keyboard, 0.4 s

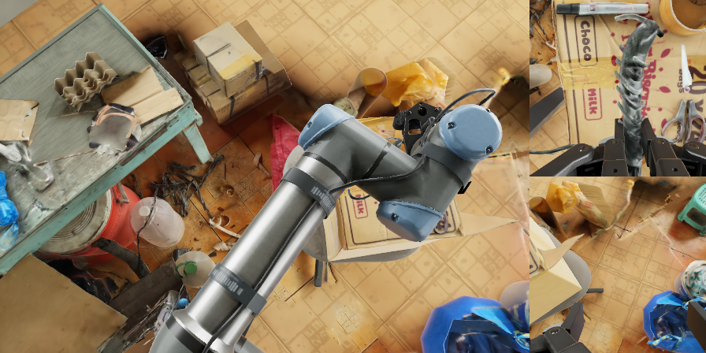R 584 749 -84, 20 88 44, 90 1 -43, 87. L 272 850 184, 0 100 0, 99 0 12, 16. Camera 1297, 0 97 22, 100 0 0

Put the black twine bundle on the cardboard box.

L> a2 f101 s3 x16
